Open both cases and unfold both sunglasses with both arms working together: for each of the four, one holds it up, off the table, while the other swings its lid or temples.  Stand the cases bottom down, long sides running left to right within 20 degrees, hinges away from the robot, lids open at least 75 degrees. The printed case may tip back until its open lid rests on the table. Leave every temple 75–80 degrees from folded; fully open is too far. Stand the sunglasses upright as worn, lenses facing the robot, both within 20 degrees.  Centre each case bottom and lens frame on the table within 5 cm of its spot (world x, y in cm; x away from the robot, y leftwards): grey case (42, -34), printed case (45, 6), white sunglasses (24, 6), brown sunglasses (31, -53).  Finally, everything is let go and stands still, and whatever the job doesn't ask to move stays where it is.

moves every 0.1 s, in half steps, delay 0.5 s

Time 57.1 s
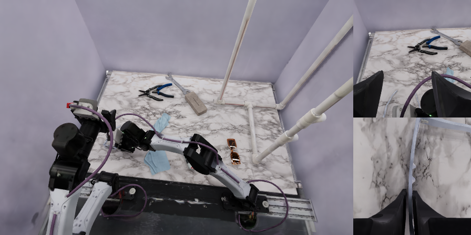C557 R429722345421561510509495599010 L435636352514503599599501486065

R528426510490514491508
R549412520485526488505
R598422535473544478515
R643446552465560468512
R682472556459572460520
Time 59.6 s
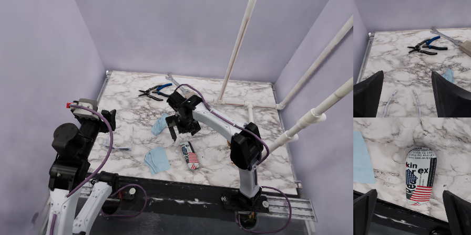C557 R509703355491598515594504533089 L435636352514502599599501486065

R500506500
R500506500
R498504501
R498502501
hold
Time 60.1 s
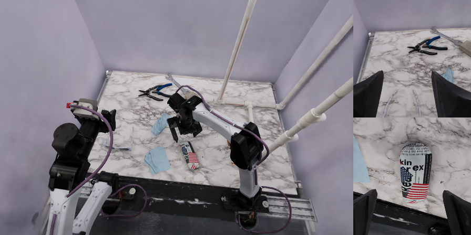C557 R511704355494599513595501532089 L435636352514502599599501486065

hold
hold
hold
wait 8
R498516491487498503500
R500534479474496503500
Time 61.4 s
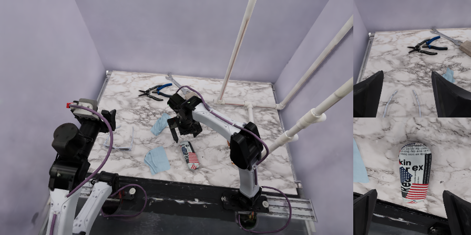C557 R511704354495599513595501532089 L435636352514502599599501486065

R504560478466498501500
R508572479465498501500
R509568482469498500500
R509556482475498501500
R508546479481496501500
R506538479485496500500
R503534480489496501500
R503532482491496502500
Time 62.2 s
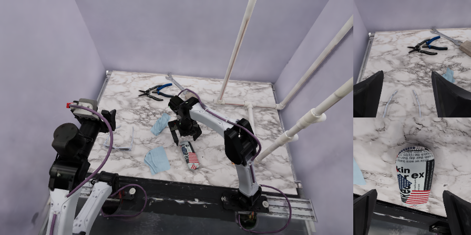C557 R512714353496600500595504530089 L435636352514502599599501486065

R504530485491496502500
R504528487491496502500
R503524488494498500500
R504524485494498500500
R507524483494498500500
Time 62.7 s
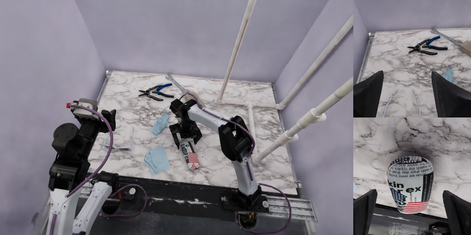C557 R514721352497600491595505530089 L435636352514502599599501486065

R504520485494498500500
R503514488494498500500
R501510490496498501500
R501508490
R501506490
